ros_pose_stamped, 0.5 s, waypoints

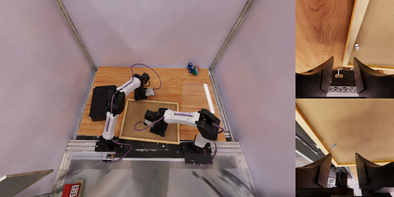R 94 -75 54, -6 2 -100, 94 -33 -6, 56. L 387 129 47, 4 2 -100, -100 -1 -4, 46. Camera -167 14 959, 51 2 -86, 1 -100 -2
right_pose: {position: {x: 0.0941, y: -0.0746, z: 0.0541}, orientation: {x: -0.816, y: -0.577, z: 0.017, w: 0.024}}
right_gripper: {position: 0.0557}
left_pose: {position: {x: 0.3865, y: 0.1294, z: 0.0473}, orientation: {x: -0.712, y: 0.702, z: -0.007, w: 0.019}}
left_gripper: {position: 0.0459}

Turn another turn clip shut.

right_pose: {position: {x: 0.0570, y: -0.0695, z: 0.0562}, orientation: {x: -0.841, y: -0.540, z: 0.018, w: 0.026}}
right_gripper: {position: 0.0560}
left_pose: {position: {x: 0.3618, y: 0.1185, z: 0.0502}, orientation: {x: -0.688, y: 0.725, z: -0.007, w: 0.017}}
left_gripper: {position: 0.0477}
